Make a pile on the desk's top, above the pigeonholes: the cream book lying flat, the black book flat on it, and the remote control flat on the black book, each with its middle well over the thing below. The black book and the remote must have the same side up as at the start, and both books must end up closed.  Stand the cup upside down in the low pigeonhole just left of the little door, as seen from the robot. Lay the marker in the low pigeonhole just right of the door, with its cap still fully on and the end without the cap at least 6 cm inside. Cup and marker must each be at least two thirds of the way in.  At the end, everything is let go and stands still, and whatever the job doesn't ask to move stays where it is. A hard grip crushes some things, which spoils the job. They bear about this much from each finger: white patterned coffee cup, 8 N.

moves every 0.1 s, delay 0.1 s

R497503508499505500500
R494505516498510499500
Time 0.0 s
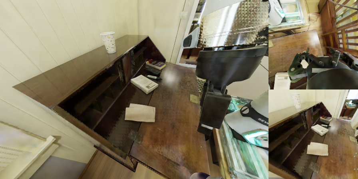C543 R540559273506594468438478425088e649456288

R489509528496518499500
R485512537494523499500
R482515541493527499500
R481516543492528499500
R481516542492529499500
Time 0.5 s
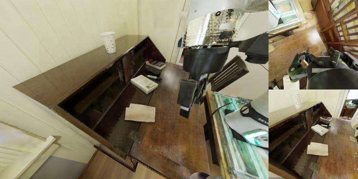C543 R536563285499593463421476443088e646456289

R481515541492529499500
R481514541493530499500
R480514541493530498500
R480514542493529498500
R480515542492529498500
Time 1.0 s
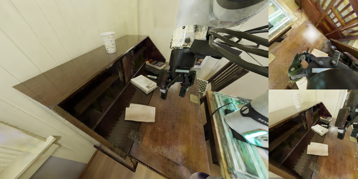C543 R529568301486590458406474476088e639455292

R480514543492529499500
R478514544492529499500
R477513545493529499500
R476513545493529498500
R476512545492529498500
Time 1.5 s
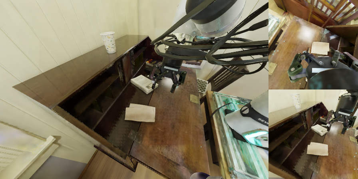C543 R523575319472587459404476515088e631455297

R475512546492529499500
R475513547492530499500
R475514547492530499500
R476514547492529498500
R476514547492529498500
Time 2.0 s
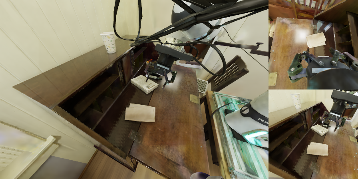C543 R518580333460584463414479546088e623456302

R475514548493529499500
R475514549493529499500
R475514549493529499500
R476514550492529499500
R476514550492529499500
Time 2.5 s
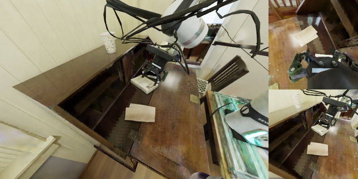C543 R511586351450582473437486577088e614459309

R476514551492530499500
R475515551493530499500
R475515551493530499500
R475515550493529499500
R476515551493529499500
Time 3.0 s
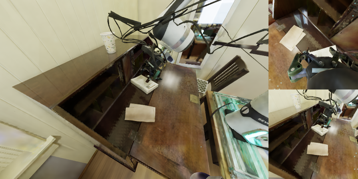C543 R504591368444582486468494594088e604464315

R473519547494525499500
R472521542495521500500
R472522535496516500500
R474521530497513501500
R480514522498509501500
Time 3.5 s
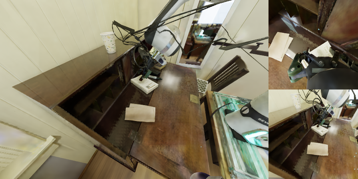C543 R497598380444582493488500599088e596470321

R482511518499506501500
R484508514499505501500
R484507513500504501500
R486507512500503501500
R486507510500503502500
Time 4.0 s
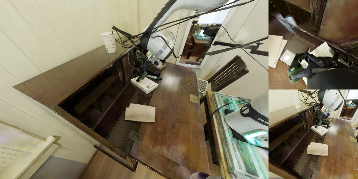C543 R494602383444582494490500600088e591474324

R487506509500503502500
R487506509500503502500
R487505509
R489503508
R491501506
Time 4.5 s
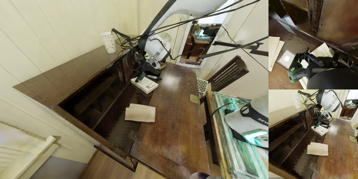C543 R492605384443582494492501600088e589476325

R492500505
R493498504
R494498504
R494498504
R495498503
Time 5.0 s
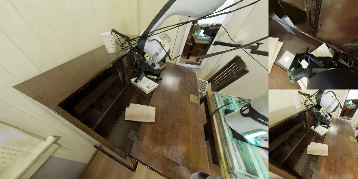C543 R491605385443582495493501600088e588477326

R497499502
R498500501
hold
hold
hold
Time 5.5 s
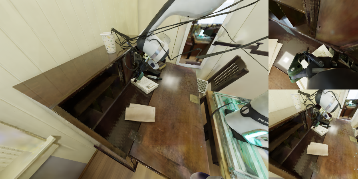C543 R490605386442581496493500600088e587479326

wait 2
R495506503
R489514507
R486522508
R484528509
R488531508
R492532506
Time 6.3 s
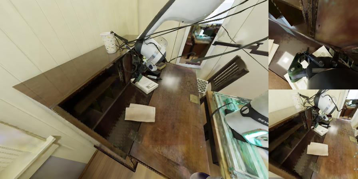C543 R486611387442582495493501600088e584482328

R495522505
R497512504
R503503501
R509499498500499500500
R519497489500498500500
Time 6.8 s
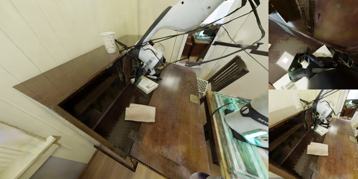C543 R486617388442581496493500600088e582486331

R527497480500496499500
R537496469499494499500
R545496460499493499500
R548496457498493498500
R550496454498490498500
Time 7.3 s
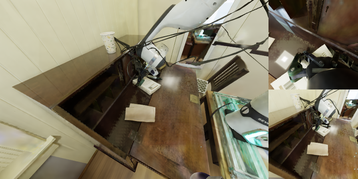C543 R493617383442581494488498599088e584483330

R551495453498488498500
R549495453497487499500
R550495452497485500500
R551495452497483501500
R549496454497484501500
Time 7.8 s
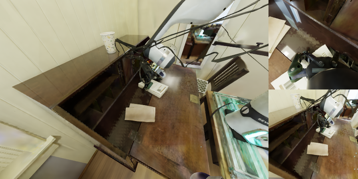C543 R506617370444582485471498596088e591475327

R550496454498483502500
R552497454500482502500
R551497456500482503500
R554499456501482503500
R557501456501481504500
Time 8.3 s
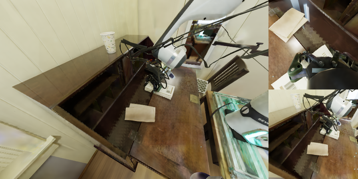C543 R519617359445580476451493587088e597470325

R555501459501482504500
R558502461501483503500
R559503464500482502500
R556501468500483502500
R558501470500482500500
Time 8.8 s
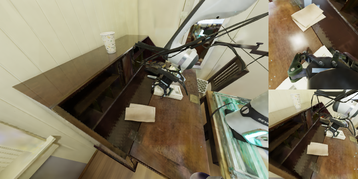C543 R533619350447578468436487576088e602468324

R561502473500481499500
R559502474500481499500
R500500500500500500500
R500500500500500500500
R491499502499503500500
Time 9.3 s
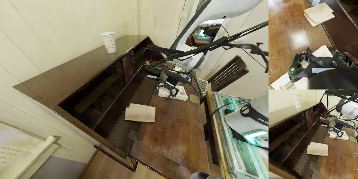C543 R538619349447578466432485571088e604467324

R496501498
R499502497
R501502496
R501502496
R501502496
R501502496
R501501497
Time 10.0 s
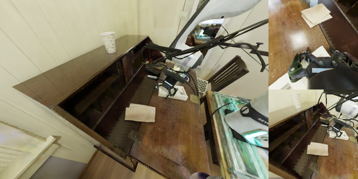C543 R537619349447578466431485571088e604467324

R502501498
R502501500
R502500500
R502500500
R502500500
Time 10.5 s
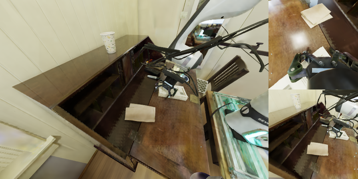C543 R536619349448578466432486572088e604467324

R505497499499499499500
R508493498498498498500
R513493499498498498500
R516493501
R523493498499496500500
